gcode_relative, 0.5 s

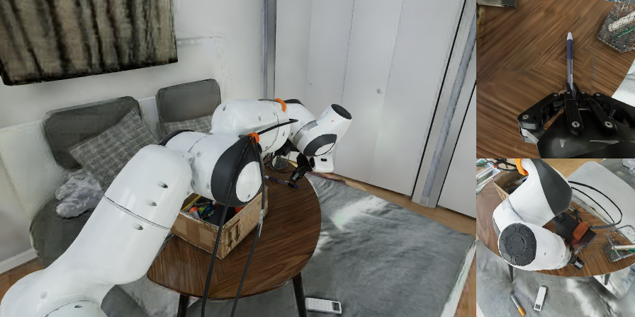R 785 23 16, 10 46 -88, 99 -2 10, 9. Camera -49 -351 583, 72 53 -45, 57 -82 -5

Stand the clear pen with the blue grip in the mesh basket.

G91 G1 X15.6 Y14.9 Z69.7 A-4.8 B-6.6 C6.1 S0.0
